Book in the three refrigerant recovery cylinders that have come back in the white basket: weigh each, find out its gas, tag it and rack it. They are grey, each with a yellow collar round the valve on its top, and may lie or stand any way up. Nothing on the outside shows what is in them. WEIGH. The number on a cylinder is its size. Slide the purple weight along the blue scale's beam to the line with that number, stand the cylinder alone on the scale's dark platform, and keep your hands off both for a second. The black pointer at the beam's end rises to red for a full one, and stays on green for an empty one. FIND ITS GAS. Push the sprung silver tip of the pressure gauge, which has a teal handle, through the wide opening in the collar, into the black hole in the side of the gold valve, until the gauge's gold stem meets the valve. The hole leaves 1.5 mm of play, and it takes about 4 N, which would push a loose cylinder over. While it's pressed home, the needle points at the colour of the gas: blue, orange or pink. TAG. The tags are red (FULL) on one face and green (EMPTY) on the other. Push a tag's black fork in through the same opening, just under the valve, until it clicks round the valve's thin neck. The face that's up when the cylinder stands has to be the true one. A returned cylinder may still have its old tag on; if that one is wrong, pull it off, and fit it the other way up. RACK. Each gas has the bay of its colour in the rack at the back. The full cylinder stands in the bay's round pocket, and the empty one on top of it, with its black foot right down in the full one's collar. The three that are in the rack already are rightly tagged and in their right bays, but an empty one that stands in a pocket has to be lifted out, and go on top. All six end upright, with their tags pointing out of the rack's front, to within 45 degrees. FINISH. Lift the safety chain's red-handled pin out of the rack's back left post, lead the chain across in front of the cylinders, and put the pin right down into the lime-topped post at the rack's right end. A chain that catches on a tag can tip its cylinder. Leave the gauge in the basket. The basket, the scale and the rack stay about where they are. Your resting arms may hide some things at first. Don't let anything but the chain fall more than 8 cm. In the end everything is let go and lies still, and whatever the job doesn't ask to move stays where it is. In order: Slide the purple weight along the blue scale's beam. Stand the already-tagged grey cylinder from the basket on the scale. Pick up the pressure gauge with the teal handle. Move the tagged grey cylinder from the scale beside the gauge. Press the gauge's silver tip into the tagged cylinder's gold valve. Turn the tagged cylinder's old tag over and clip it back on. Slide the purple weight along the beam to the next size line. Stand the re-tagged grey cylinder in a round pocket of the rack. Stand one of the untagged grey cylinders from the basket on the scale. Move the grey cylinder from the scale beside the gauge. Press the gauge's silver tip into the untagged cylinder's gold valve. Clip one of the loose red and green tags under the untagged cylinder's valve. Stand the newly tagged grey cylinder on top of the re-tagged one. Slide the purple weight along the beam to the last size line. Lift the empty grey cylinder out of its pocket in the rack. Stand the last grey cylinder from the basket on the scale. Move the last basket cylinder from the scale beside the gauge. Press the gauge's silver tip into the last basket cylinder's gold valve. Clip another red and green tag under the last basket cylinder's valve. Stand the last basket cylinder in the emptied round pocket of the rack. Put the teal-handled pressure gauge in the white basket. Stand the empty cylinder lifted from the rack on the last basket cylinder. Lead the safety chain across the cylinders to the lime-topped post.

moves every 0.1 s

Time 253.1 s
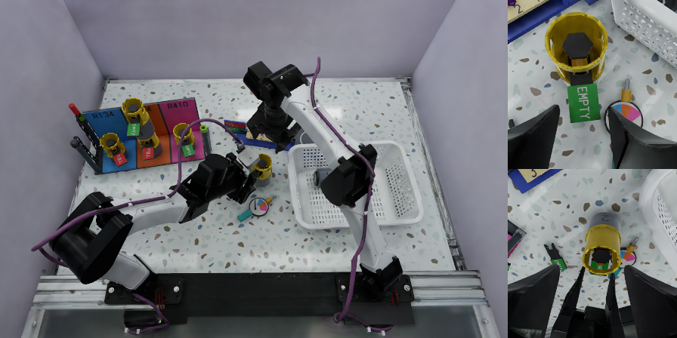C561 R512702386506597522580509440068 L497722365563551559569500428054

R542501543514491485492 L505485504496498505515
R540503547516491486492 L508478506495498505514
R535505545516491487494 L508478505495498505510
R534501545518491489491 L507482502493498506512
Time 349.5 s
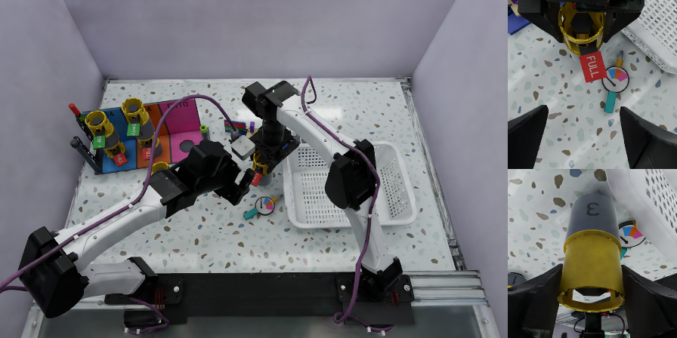C561 R507715375501600501571500430056 L490701356554562557572500431079

R500516501501500500490
R501514500
R501511500
R501505501
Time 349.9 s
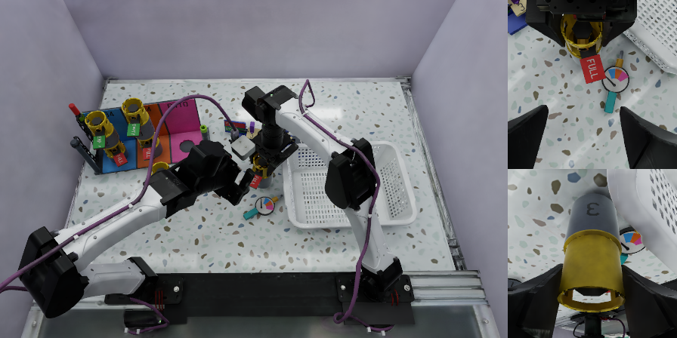C561 R507719375501600500571499430056 L490701356554562557572500431079

R501502501
R501501500
R502502499
R503501498501500500529
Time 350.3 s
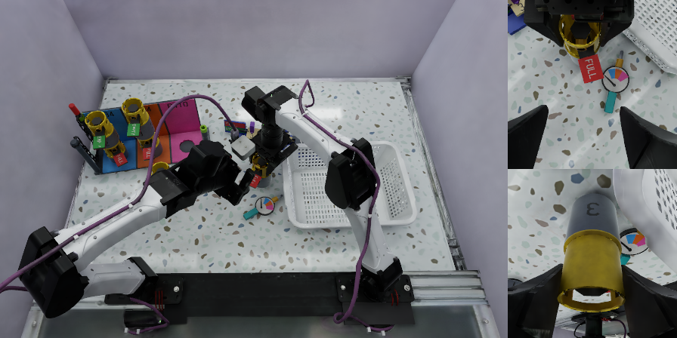C561 R507719375500600501571500430057 L490701356554562557572500431079

R502501499501500500529
R502501499501500500525
hold
R501502500
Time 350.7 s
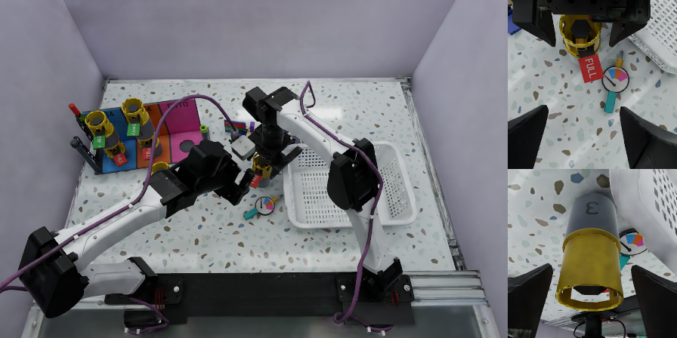C561 R507719375500600502571502430083 L490701356554562557572500431079

hold
hold
R507495505501501500500
R513489511502501501500
R520482517504501502500
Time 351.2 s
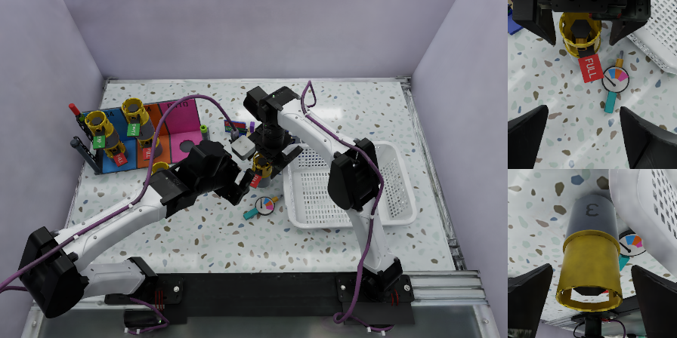C561 R508719376499600503571502430083 L490701356554562557572500431079

R525476522505501503500
R531470519506501502500
R534467515506501501500
R527471509505500500500
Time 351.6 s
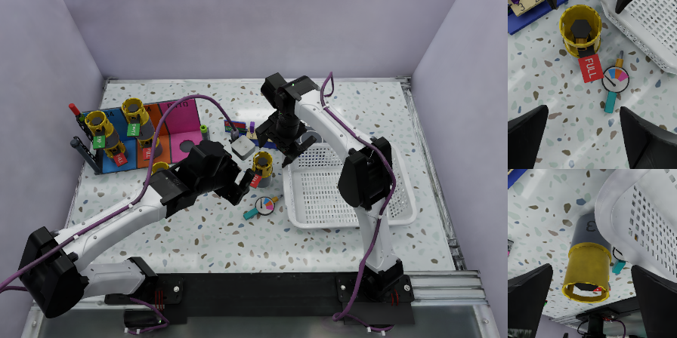C561 R517711382496600508569508428083 L490701356554562557572500431079

R530473498504501495500 L506504506
R534477489502502492500 L512509512
R532483486501502491500 L514510514
R536485483500503490486 L517508517
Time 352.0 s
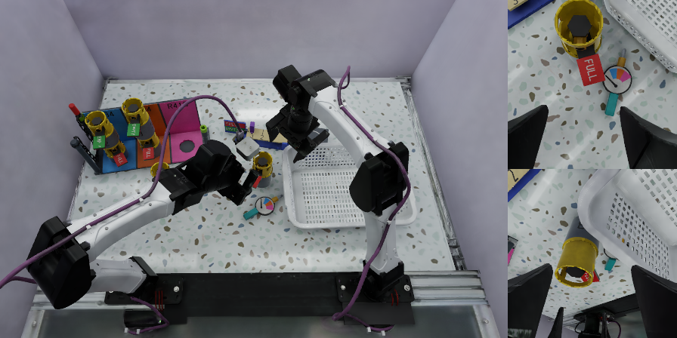C561 R524703380499599513569510428082 L492707357552565555572500431079

R535487486499504490486 L518501518503499497500
R533491487499504490489 L519496519504499496500
R529493489498504490500 L519494519504499496500
R522498491498503492500 L514490515505499496500
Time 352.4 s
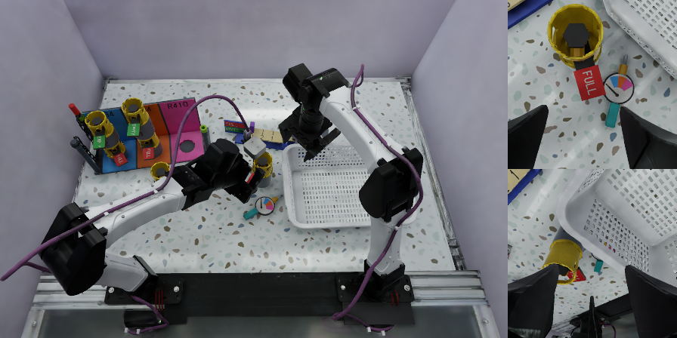C561 R531699377506599515567507426070 L496711361552566554572500431079

R519498492498503493490 L512489514505498495500
R517499493498503494490 L511490512504498496500
R518499493498503494492 L511492512503498496500
R517498494498503494500 L510494511502498497500
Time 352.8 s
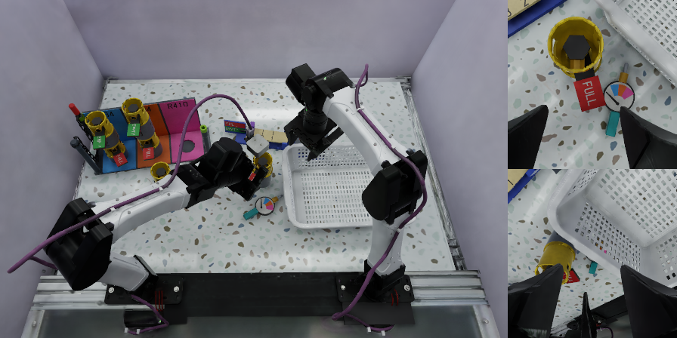C561 R534698376509598515567506426060 L498711363553565555572500431079

R517498494498503494500 L510493511502499497500
R516498494498503494500 L510491511503499497500
R516498494499503494500 L510490511503499496500
R514499495498503495500 L508490510503499496500
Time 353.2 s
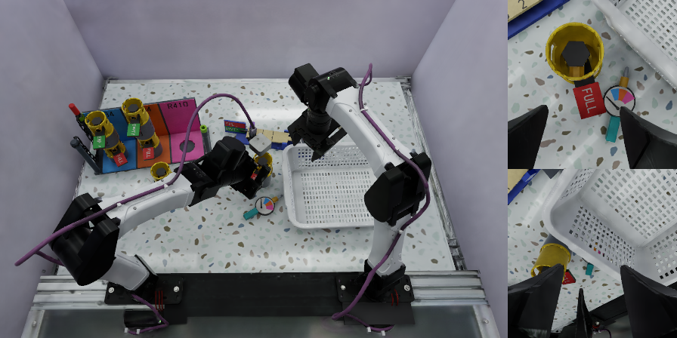C561 R536696375511598516566504425060 L499712364553565555572500431079

R512501496498502496500 L506490508503499497500
R510502498498502496500 L506489507503499497500
R508503498498502496500 L505489506503499497500
R507503498498502497500 L505489506502499497500
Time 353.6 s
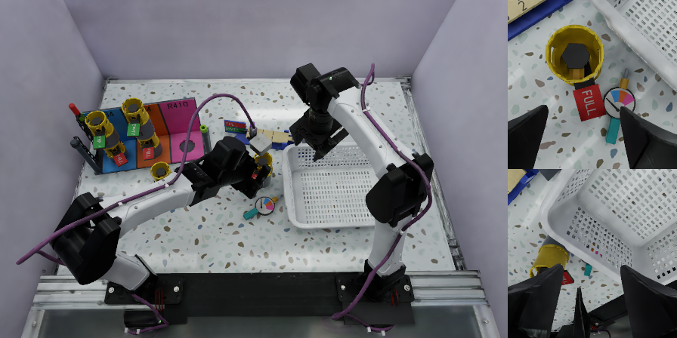C561 R537696375512598516566504425060 L499712365553564556572500431079

R507503498498502497500 L505489506502499497500
R506503498498502497500 L504490506502499497500
R505503499498502498500 L502494504
R503503499
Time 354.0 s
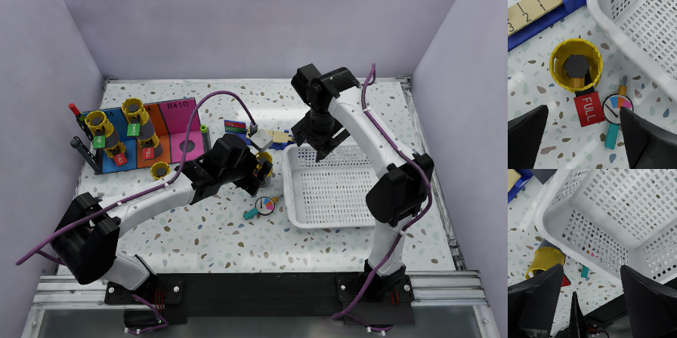C561 R539696374514598515566502425060 L501709366554562557573500431079

R501503500
R499503501
R499503501
R499503501
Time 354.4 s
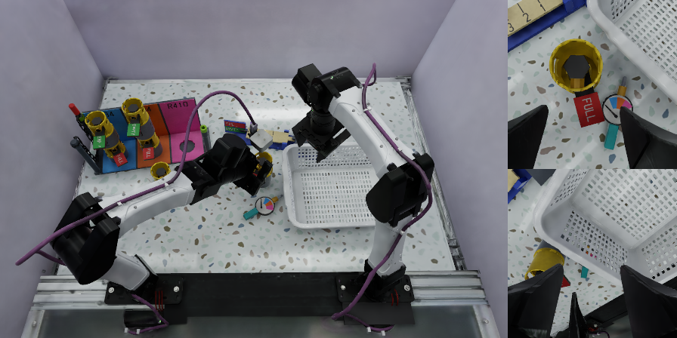C561 R539696374515598514565501424060 L501709366554561557573500431079

R499503501
R499503501
R499502501
R499502501
R499502501
R499502501
hold
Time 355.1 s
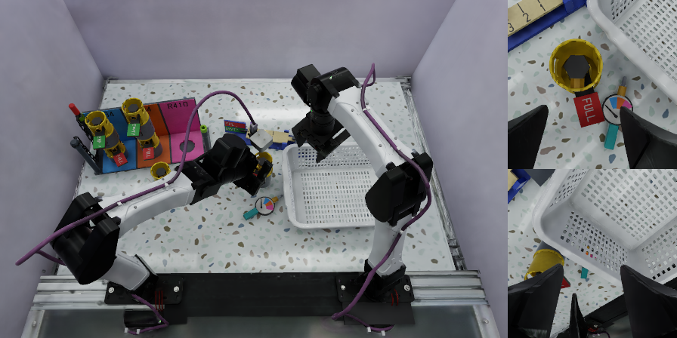C561 R539696374515598514565501424060 L501709366554561557573500431079

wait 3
L503506509
L506510518500501501500
L512515525
L516515528501502500500
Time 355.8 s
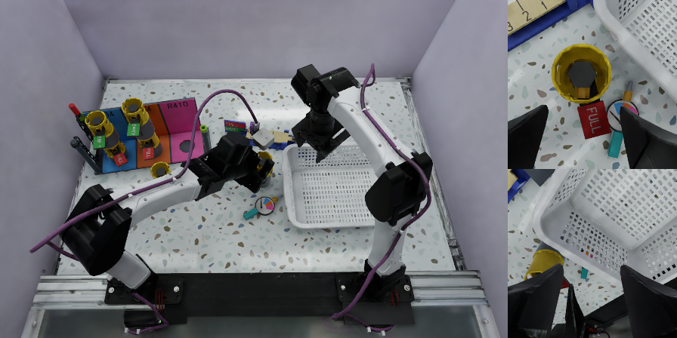C561 R539697374515598513565500424060 L502714370552564557574500433079

L519509525503503499500
L521505521503504498500
L518500516503504498496
L515498513503504498500
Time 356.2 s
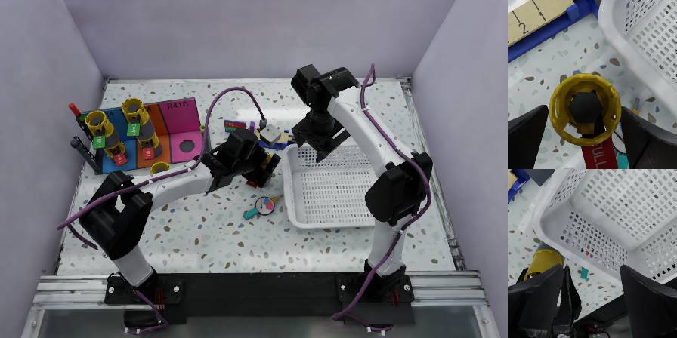C561 R539697374515598513565500424060 L506718376552563557574500433077

L510497507503504498492
L507496504502503498494
L506496503502503499500
L505497502501503499500
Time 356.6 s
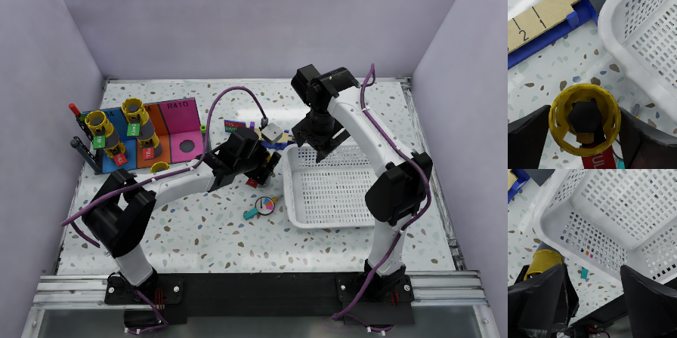C561 R539697374515598513565500424060 L508718377553562558574500432071

L504497501501503499500
L504497501501503499500
L503497501501503500495
L502498501501502500495
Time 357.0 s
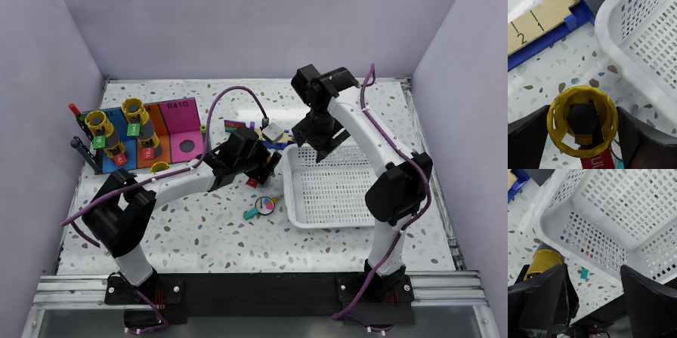C561 R539697374515598513565500424060 L508717377554561557572500431068

L501499501
hold
hold
hold
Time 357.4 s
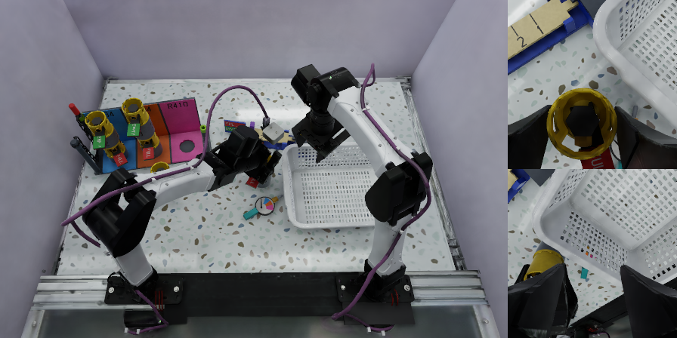C561 R539697374515598513565500424060 L509717377555561557572501430066

L499501500499500500475
L500501500499500500475
L500501500499500500482
L499501500500500500487
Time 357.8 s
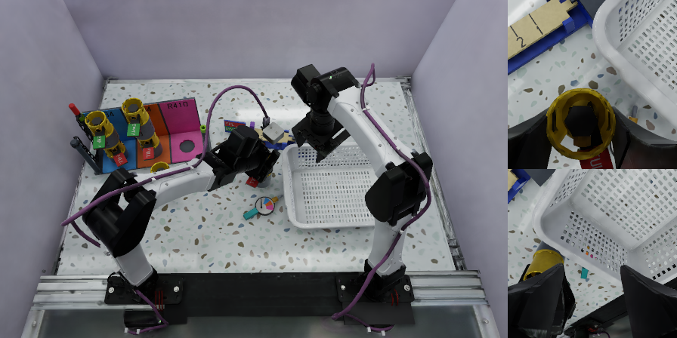C561 R539697374515598514565501424060 L509717377555561557571500430056

L499501500500500500487
L499501500500500500487
L497488500
L495475500
L483466500500497501490
L473457500501494500490
L471453501503493498490
